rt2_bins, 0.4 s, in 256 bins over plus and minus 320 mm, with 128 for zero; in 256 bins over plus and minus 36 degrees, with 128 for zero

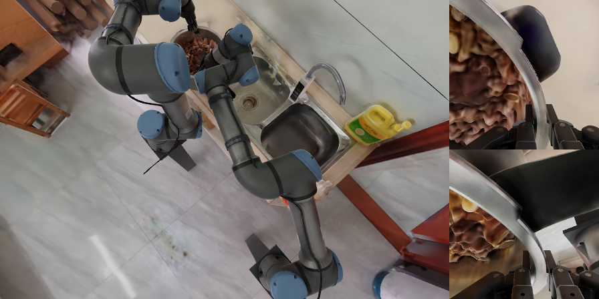R 285 453 897, -48 33 -81, -57 -82 0, 16. L 436 651 898, 19 -13 -97, 57 82 0, 15. Camera 27 -29 1819, 14 17 -97, 76 -65 0

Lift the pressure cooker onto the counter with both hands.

0 128 129 125 128 128 128 254 127 130 125 128 128 129 255
